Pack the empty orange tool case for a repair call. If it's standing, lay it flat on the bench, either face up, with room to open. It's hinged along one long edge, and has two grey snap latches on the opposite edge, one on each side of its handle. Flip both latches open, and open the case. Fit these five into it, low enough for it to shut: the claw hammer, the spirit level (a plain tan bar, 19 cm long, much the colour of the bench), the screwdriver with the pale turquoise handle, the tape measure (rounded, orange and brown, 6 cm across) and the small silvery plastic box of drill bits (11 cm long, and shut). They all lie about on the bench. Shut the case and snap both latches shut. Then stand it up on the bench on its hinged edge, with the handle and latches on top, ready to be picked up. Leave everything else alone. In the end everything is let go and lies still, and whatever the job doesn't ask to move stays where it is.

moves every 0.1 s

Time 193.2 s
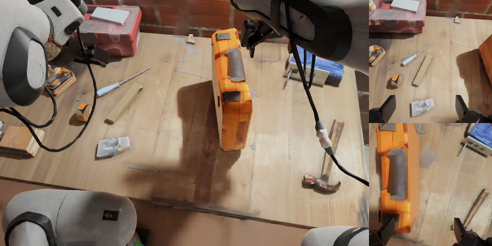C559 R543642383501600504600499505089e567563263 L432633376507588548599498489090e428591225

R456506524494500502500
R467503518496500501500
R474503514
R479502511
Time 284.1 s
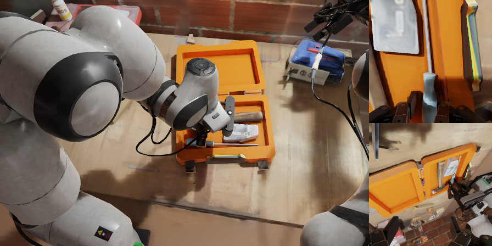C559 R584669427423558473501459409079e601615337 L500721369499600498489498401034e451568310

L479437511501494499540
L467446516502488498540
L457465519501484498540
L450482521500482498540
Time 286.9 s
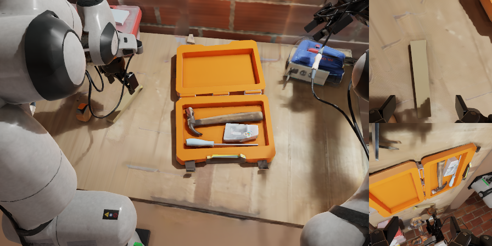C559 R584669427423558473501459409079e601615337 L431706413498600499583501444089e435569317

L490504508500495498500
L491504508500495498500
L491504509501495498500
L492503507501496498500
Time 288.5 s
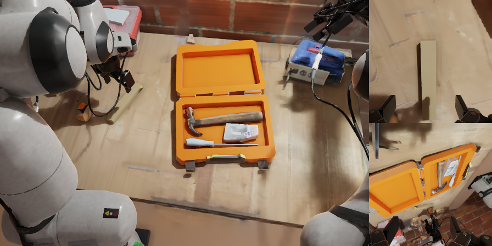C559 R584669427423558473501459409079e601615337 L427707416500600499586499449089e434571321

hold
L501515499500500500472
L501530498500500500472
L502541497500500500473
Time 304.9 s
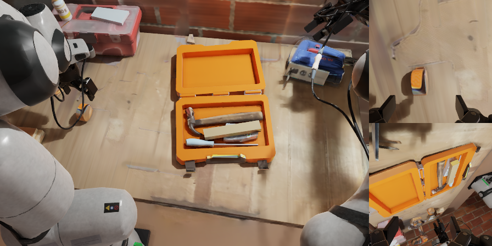C559 R584669427423558473501459409079e601615337 L397701402498600501594502467090e429566309

L489508502498495497500
L491509502499495497500
L492509501499495497500
L493508502499496497500
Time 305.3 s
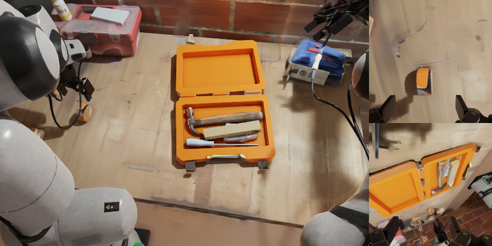C559 R584669427423558473501459409079e601615337 L394702403498600500595502470090e428567311

L493508503500496497500
L493508503500496497500
L494508503500496497500
L496506503500497497500
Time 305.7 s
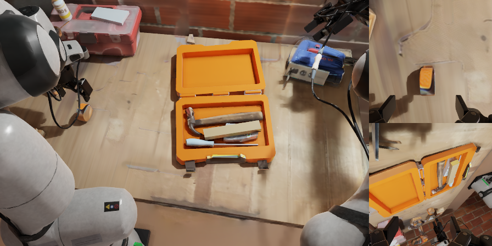C559 R584669427423558473501459409079e601615337 L392704403498600499596501473090e428568313

L498505503500498498500
L499503502
L500503502
L500503501
L500503501
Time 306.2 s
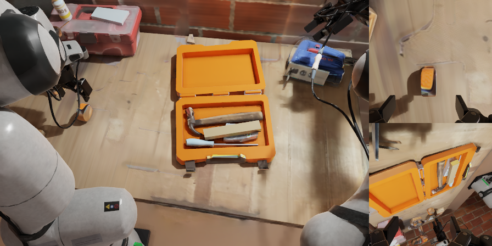C559 R584669427423558473501459409079e601615337 L392704403498600499596501473090e427568314

L500502501
L500502501
hold
hold
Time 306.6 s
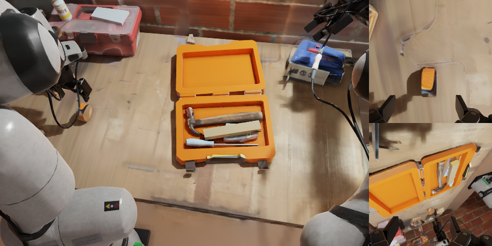C559 R584669427423558473501459409079e601615337 L391705403500600499597500476090e427568314

hold
hold
hold
hold
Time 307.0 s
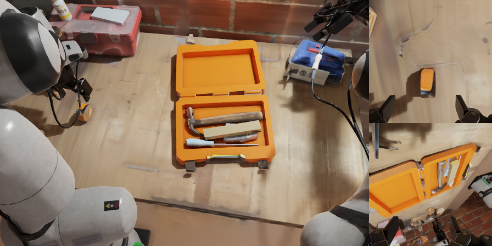C559 R584669427423558473501459409079e601615337 L392705403500600499597500475090e427568314

hold
hold
hold
hold
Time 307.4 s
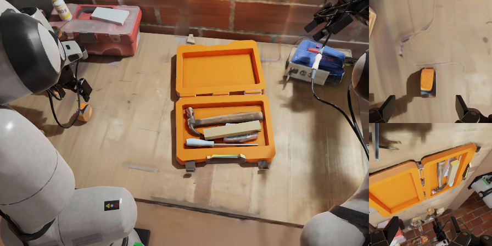C559 R584669427423558473501459409079e601615337 L392705403500600499597500474090e427568315

L500507499501500500477
L501514497501500500477
L501525496500500500478
L501534494500500500494
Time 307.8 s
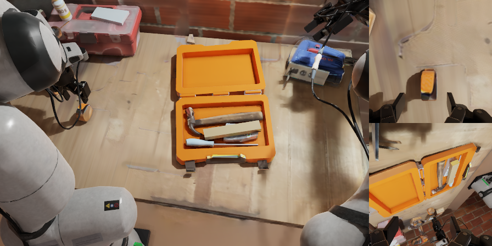C559 R584669427423558473501459409079e601615337 L392708404500600500597500474067e427569317

L502538494
L501539495
L501531495
L501522496
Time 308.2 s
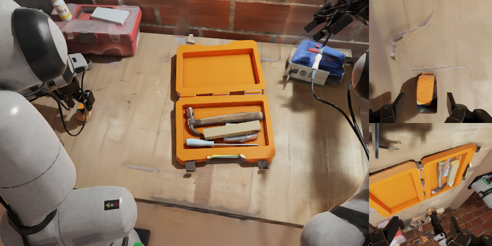C559 R584669427423558473501459409079e601615337 L392718403500600499597500474067e426572323

L501513497
L501506497
L501501498
L501500498
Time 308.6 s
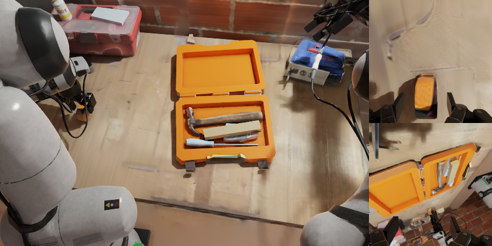C559 R584669427423558473501459409079e601615337 L392721403500600499597500474067e426573325

L501500498
L501500498
L501500498500500500460
L501500497500500500460
L501500497500500500460
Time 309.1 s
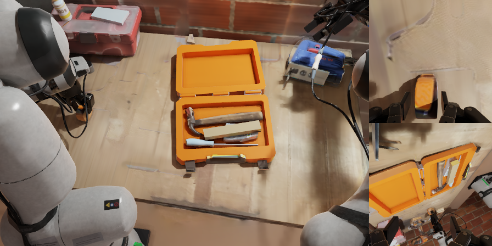C559 R584669427423558473501459409079e601615337 L392721403500600499597500474050e426573325

L501500497500500500460
L501500498500500500466
L501500498500500500468
L501500498500500500468
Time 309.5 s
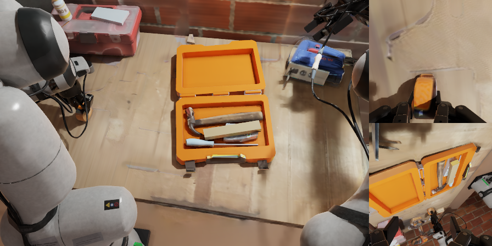C559 R584669427423558473501459409079e601615337 L392721403500600499597500474032e426573324

L501500498500500500468
L501500498
L501500498
L501500498
L501500498
L501490498
L501481498500501500490
L506458498500505500490
L510435497500509500490
L522430496500514500490
L532433495500516500490
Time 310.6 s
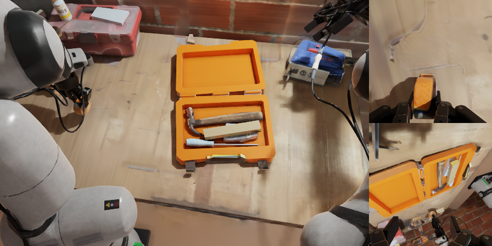C559 R584669427423558473501459409079e601615337 L395709404501600500594499466032e427570317

L543453493500517501490
L549472491499517501490
L550486490499516502490
L549491490499516502490
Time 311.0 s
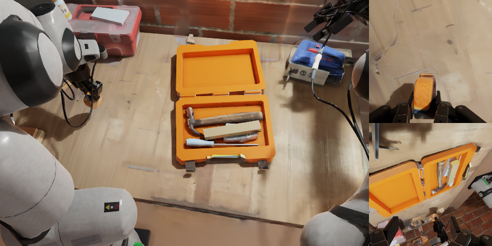C559 R584669427423558473501459409079e601615337 L409702403502600500588498452032e430566309

L546491491499516502490
L544489493500515502490
L544487494500515502490
L545487494501515503490
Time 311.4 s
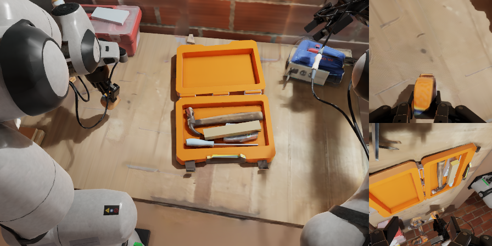C559 R584669427423558473501459409079e601615337 L424703402502600499580497440032e433566307

L545487494501516503490
L545487494501516503490
L545487495501516502490
L543487495501515502490
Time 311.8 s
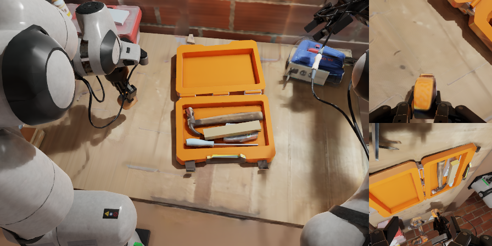C559 R584669427423558473501459409079e601615337 L439702401502600498569497428032e436565306

L543487495501515502490
L544487495501515502490
L544487495501515502490
L545487496501515502490
